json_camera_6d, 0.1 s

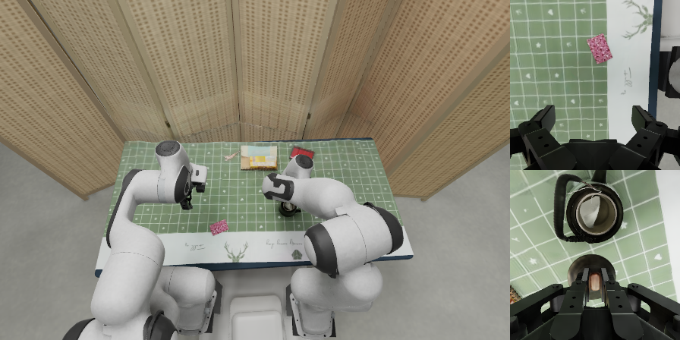R 115 116 1234, -20 45 87, -36 79 -49, 11. L -250 104 1026, 0 51 86, -1 86 -51, 85. Camera 1261, 0 -49 -87
{"right": {"position": [0.115, 0.116, 1.234], "rotation": [0.912, 0.410, -0.004, -0.358, 0.793, -0.493], "gripper": 0.011}, "left": {"position": [-0.250, 0.104, 1.026], "rotation": [1.000, 0.014, -0.004, -0.014, 0.859, -0.512], "gripper": 0.085}}

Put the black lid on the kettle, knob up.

{"right": {"position": [0.149, 0.125, 1.215], "rotation": [0.876, 0.482, -0.007, -0.432, 0.780, -0.452], "gripper": 0.000}, "left": {"position": [-0.250, 0.104, 1.026], "rotation": [1.000, 0.014, -0.004, -0.014, 0.859, -0.512], "gripper": 0.085}}
